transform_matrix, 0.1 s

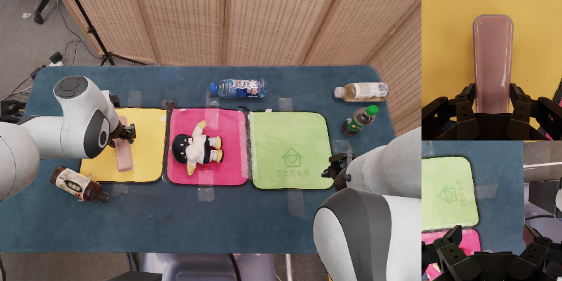R 332 -256 303, 1 1 -100, -100 3 -1, 85. L 503 311 68, 0 1 -100, 32 -95 -1, 49. Camera 233 -11 840, 36 3 -93, 8 -100 0
right matrix: -0.027 -1.000 0.009 0.332 -1.000 0.027 0.011 -0.256 -0.011 -0.009 -1.000 0.303; gripper: 0.085
left matrix: 0.947 0.320 -0.004 0.503 0.320 -0.947 0.012 0.311 0.000 -0.013 -1.000 0.068; gripper: 0.049

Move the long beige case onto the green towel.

left matrix: 0.948 0.319 -0.003 0.503 0.319 -0.948 0.002 0.308 -0.003 -0.003 -1.000 0.072; gripper: 0.009
